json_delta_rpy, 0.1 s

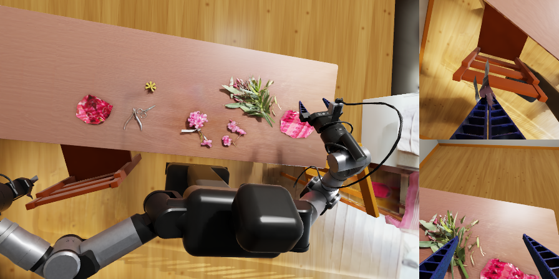R 438 -329 232, 78 19 -60, 24 -97 0, 103. L 13 694 227, -2 5 -100, 57 -82 -5, 4. Camera 276 234 1141, -4 -17 -98, 11 -98 16

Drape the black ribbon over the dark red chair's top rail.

{"left": {"position": {"x": -17.6, "y": -2.2, "z": -6.9}, "rotation": {"roll": -1.0, "pitch": -0.4, "yaw": 1.3}, "grip": 0.00}}
